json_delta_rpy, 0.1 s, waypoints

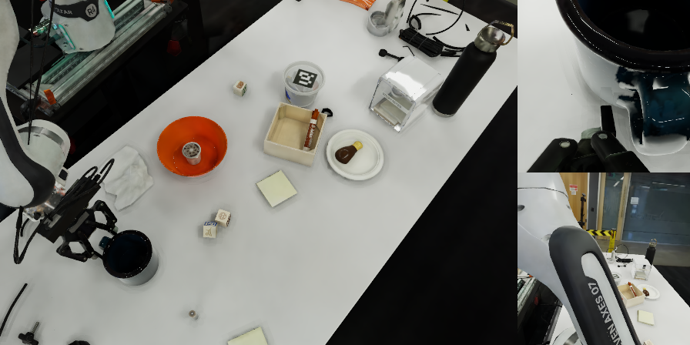R 471 -423 34, 61 6 -79, 10 -99 1, 51. Camera 886 -445 903, -26 38 -89, 82 57 1

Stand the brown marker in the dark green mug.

{"arm": {"position": {"x": -14.1, "y": 1.2, "z": 19.5}, "rotation": {"roll": 0.5, "pitch": -0.1, "yaw": -0.4}, "grip": 0.57}}
